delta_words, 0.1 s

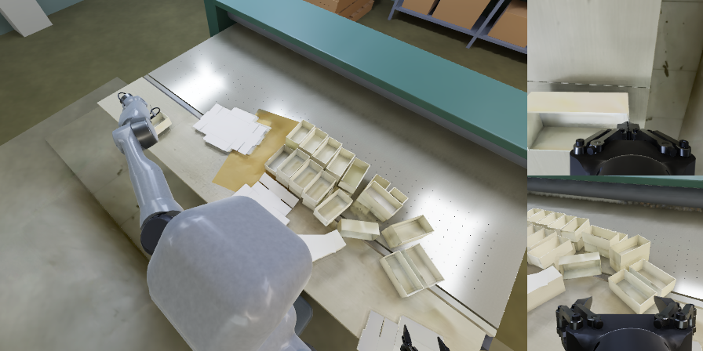R 442 832 -13, 26 57 78, 95 1 -32, 89. L -636 1029 883, -28 92 28, -63 4 -77, 2. Camera 1092, 0 86 52, 100 0 0

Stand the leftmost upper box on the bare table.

L left 8 down 18 away 4 tipaway 1 close 1
